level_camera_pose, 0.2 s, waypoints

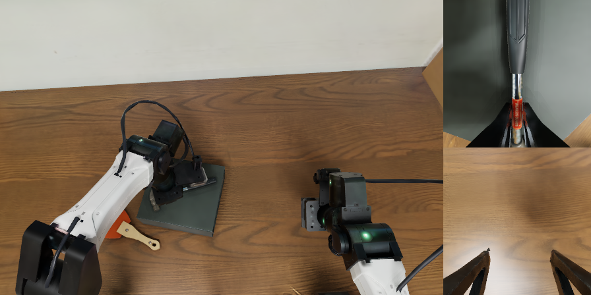R 226 714 211, -1 87 49, 100 0 3, 60. L -133 768 265, 9 100 2, 32 -1 -95, 9. Camera 870, 0 89 46, 100 0 0
R557678303499587549600500503060 L467692316509600502532499405009

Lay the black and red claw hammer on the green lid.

L467692316509600502532499405026
